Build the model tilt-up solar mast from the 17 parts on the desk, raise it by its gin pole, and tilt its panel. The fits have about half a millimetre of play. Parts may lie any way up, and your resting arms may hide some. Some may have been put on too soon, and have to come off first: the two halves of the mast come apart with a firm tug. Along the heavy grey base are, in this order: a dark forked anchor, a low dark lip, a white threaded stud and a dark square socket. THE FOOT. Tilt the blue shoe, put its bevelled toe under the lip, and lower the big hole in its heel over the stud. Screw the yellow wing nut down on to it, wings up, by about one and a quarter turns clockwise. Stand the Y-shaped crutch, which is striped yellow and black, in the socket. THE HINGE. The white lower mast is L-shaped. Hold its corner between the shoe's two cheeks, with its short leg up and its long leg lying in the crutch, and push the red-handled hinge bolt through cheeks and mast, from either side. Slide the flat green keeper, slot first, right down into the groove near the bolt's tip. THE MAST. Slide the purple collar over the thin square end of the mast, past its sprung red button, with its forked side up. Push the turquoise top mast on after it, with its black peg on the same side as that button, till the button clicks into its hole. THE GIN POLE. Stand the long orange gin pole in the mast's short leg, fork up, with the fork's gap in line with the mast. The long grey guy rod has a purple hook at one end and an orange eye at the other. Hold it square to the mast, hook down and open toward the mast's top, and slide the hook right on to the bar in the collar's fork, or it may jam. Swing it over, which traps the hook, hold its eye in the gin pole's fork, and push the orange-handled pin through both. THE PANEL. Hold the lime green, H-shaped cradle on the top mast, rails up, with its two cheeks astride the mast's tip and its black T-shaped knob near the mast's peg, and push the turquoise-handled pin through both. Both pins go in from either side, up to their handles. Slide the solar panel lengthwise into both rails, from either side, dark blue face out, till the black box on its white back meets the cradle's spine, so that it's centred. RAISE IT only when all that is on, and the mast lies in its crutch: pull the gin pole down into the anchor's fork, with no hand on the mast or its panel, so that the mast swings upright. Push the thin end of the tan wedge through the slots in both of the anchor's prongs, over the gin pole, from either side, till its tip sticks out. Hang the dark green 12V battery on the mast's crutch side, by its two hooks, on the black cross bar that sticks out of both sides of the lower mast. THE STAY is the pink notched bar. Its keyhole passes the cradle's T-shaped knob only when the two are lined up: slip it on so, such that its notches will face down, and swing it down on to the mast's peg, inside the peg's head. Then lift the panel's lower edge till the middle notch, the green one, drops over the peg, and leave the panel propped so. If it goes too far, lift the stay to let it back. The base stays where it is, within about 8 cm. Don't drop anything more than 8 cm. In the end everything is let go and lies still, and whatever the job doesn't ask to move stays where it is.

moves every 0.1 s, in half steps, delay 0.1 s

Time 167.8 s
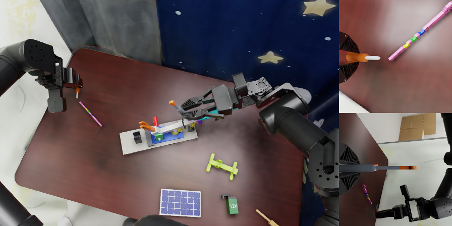C569 R510689322405522480479500598012e588641261 L415727365507596527400508495012e392628285

L620428455504494484490
L620432455504494484490e468510470
L621438450504496484490e474516476
L622444446502494485490
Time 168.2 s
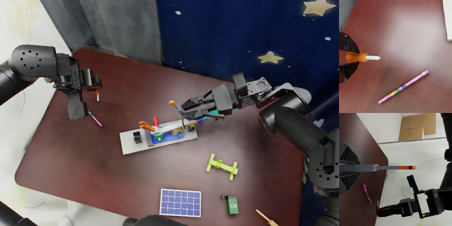C569 R510689322405522480479500598012e588641261 L439713356515594530402519489012e384627278

L620448438502496485490
L618446439504494484490
L606452436502494485490
L597458432502496485490e498510499
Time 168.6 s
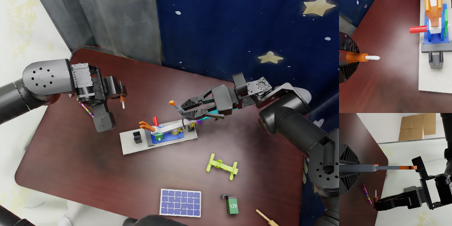C569 R510689322405522480479500598012e588641261 L463703344523592532406530484012e382628275

L566470448503496489490e496514499
L542484459502496491490
L517492480
L507498494
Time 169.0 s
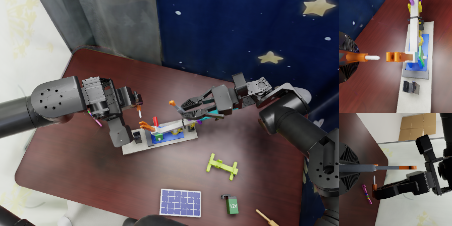C569 R510689322405522480479500598012e588641261 L475698334529589535409537481012e381629275

hold
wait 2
R511504503
R522506504
R518504505
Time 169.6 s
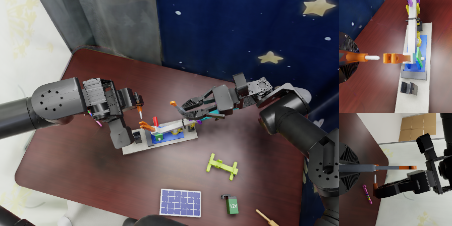C569 R511689322405522479479500598012e588642261 L476698334529589535409537481012e381629275

R507498504
R502496501
R504496501
R507496502
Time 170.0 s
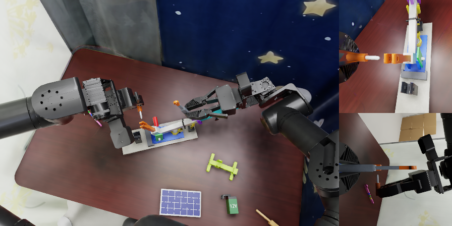C569 R513690322405522480479500598012e589643261 L476698334529589535409537481012e382629275

R507496502
R507496502
R507496504
R510494505
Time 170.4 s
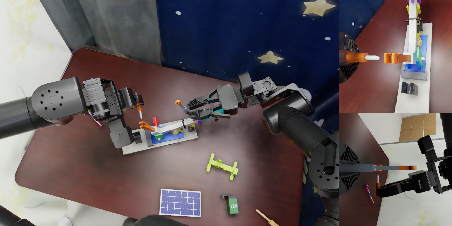C569 R514689322405522480479500598012e589643260 L476698334529589535409537481012e382629275

R514494504
R509496502
R502498501
hold
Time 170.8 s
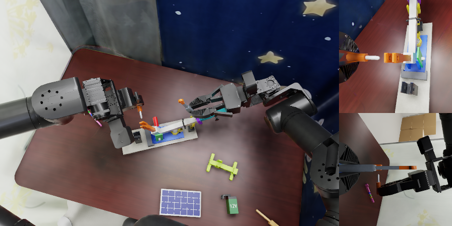C569 R516689323405522480479500598012e590643260 L476698334529589535409537481012e382629275

hold
R501498502
R502498501501502498490
R496502499502500491490
R491504496502500487490
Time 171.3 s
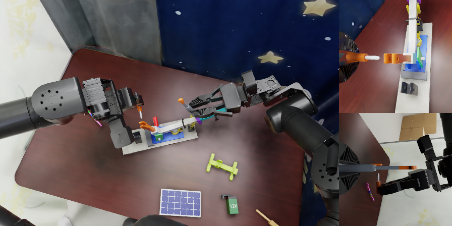C569 R516688323405523481480500598012e590641260 L476698334529589535409537481012e382629275

R484508494505500480490
R481510493505498474490
R479512492506498469490
R479514492507498467490
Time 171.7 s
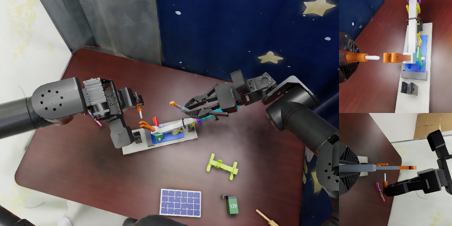C569 R513690323409539482481500598012e589633260 L476698334529589535409537481012e382629275

R481516491508498464490
R479518492508498464490
R481520491508498462490
R483522490508498462490
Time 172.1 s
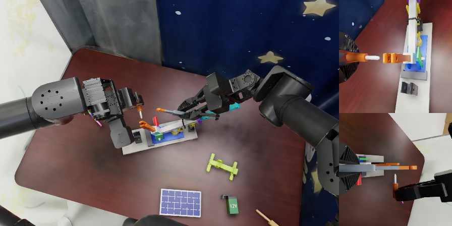C569 R509694322422561485480499598012e583619260 L476698334529589535409537481012e382629275

R485522492506498465490e470458498
R486522494507498467490e473470500
R486520496506498471490
R490518495505498474490
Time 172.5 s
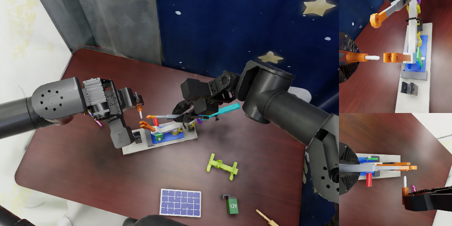C569 R505699321440579489480499598012e577611260 L476698334529589535409537481012e382629275

R493514496505500480490
R495510497504500484490e494498502
R499506498502498491490e507508502
R495500497
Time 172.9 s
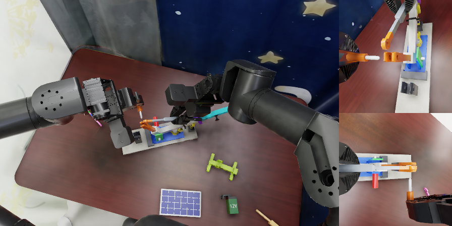C569 R504702320452587491479499598012e572607260 L476698334529589535409537481012e382629275

hold
hold
hold
R500502500499500496490
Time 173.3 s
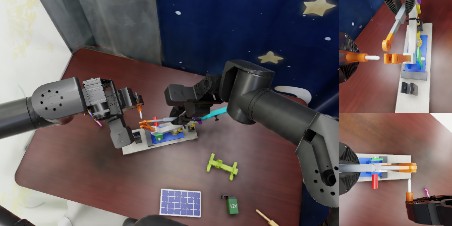C569 R504702320452587491479499598012e572608260 L476698334529589535409537481012e382629275

R498504501498498492490
R496506499499498490490
R498506501501500489490e501510504
R498508501502500487490e504510505
